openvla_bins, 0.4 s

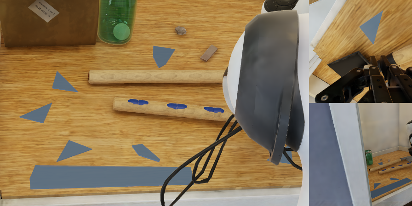R 283 39 1046, 24 57 79, -73 -43 53, 12. Camera 870, 14 -63 -77

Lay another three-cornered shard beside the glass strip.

127 150 138 124 108 167 173
